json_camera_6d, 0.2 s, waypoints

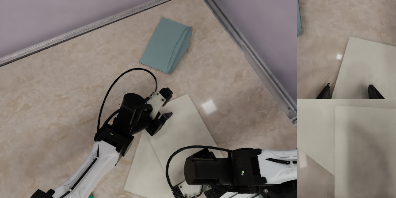R 148 226 716, -22 34 92, -46 -86 20, 82. L 50 35 793, 67 -26 70, 63 70 -35, 49. Camera 766, 1 -36 -93
{"right": {"position": [0.148, 0.226, 0.716], "rotation": [-0.858, 0.378, -0.347, -0.462, -0.863, 0.204], "gripper": 0.082}, "left": {"position": [0.050, 0.035, 0.793], "rotation": [0.396, -0.670, -0.628, 0.627, 0.697, -0.349], "gripper": 0.049}}

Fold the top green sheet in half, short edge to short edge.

{"right": {"position": [0.152, 0.222, 0.720], "rotation": [-0.868, 0.380, -0.319, -0.448, -0.877, 0.175], "gripper": 0.081}, "left": {"position": [0.060, 0.065, 0.789], "rotation": [0.410, -0.707, -0.577, 0.623, 0.679, -0.389], "gripper": 0.048}}
